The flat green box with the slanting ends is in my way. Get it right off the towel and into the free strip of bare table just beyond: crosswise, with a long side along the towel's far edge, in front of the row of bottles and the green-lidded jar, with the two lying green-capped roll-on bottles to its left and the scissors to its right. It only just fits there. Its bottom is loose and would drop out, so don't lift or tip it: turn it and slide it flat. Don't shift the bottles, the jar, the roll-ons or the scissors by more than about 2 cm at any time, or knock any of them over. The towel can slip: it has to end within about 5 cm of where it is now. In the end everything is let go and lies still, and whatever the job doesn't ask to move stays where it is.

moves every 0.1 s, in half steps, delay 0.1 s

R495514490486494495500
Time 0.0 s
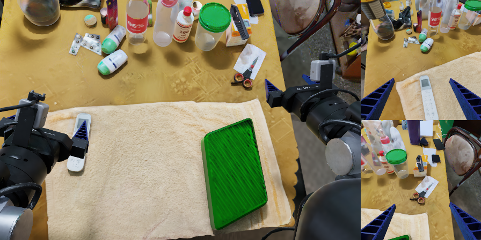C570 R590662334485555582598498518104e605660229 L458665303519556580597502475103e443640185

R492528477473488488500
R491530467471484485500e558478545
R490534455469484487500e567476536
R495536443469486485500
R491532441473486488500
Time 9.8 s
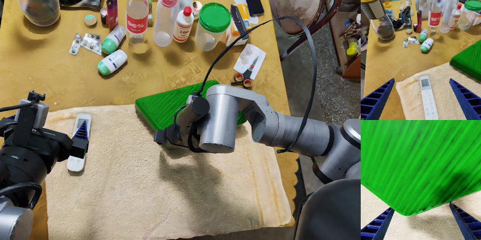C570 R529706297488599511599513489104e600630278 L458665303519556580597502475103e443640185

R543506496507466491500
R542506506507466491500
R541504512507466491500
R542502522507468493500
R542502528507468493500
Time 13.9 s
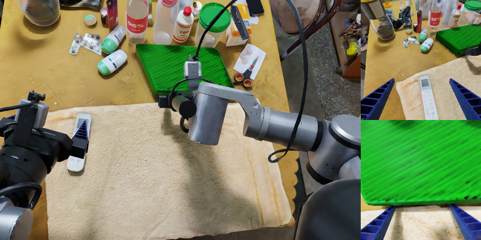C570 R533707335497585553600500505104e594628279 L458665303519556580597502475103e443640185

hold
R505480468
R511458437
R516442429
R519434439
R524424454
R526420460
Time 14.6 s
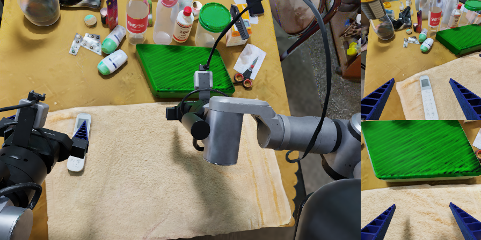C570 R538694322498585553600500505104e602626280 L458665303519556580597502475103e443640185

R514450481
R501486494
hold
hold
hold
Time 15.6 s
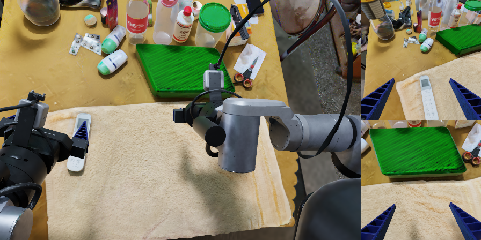C570 R540685319497585553600500505104e606623281 L458665303519556580597502475103e443640185

hold
hold
hold
hold
hold
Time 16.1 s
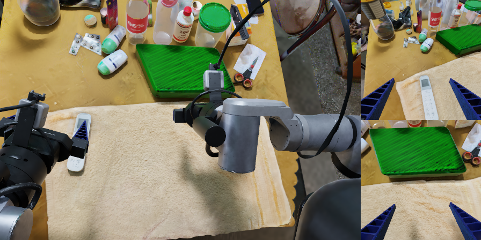C570 R540685318497585553600500505104e606623281 L458665303519556580597502475103e443640185

done
